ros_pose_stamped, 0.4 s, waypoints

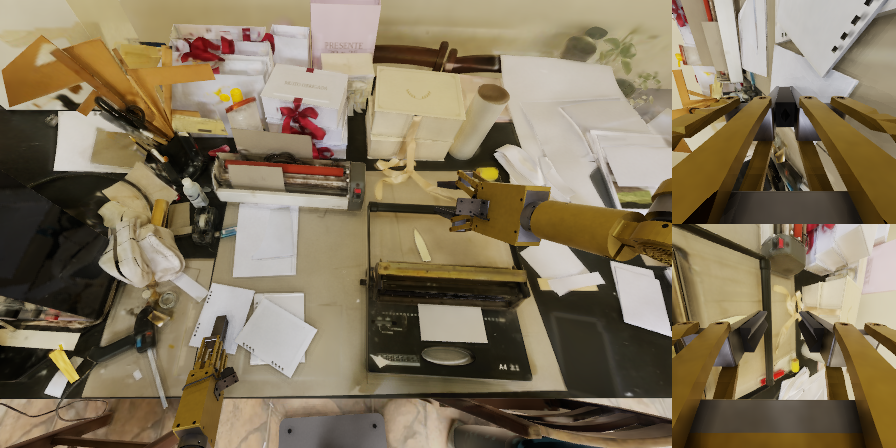R 631 -222 206, 64 13 -76, 77 -7 64, 43. L 423 259 27, 85 9 -51, -51 -6 -86, 0. Camera 306 34 703, 47 -5 -88, -4 -100 4
right_pose: {position: {x: 0.6307, y: -0.2220, z: 0.2064}, orientation: {x: 0.668, y: 0.657, z: 0.294, w: 0.188}}
right_gripper: {position: 0.0427}
left_pose: {position: {x: 0.4232, y: 0.2589, z: 0.0267}, orientation: {x: -0.648, y: 0.580, z: -0.330, w: 0.366}}
left_gripper: {position: 0.0000}

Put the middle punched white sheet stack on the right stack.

right_pose: {position: {x: 0.6308, y: -0.2223, z: 0.2061}, orientation: {x: 0.671, y: 0.657, z: 0.288, w: 0.189}}
right_gripper: {position: 0.0445}
left_pose: {position: {x: 0.4231, y: 0.2582, z: 0.0227}, orientation: {x: -0.644, y: 0.584, z: -0.331, w: 0.367}}
